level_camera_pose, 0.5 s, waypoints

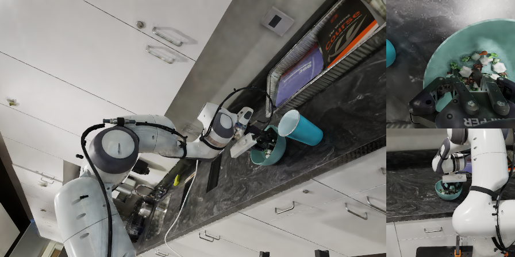R -268 525 794, 2 100 -4, -88 3 47, 37. Camera 541, -40 21 89, 47 88 0
R433631449502600496412503547037

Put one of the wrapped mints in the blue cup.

R433632448502600498413503549038
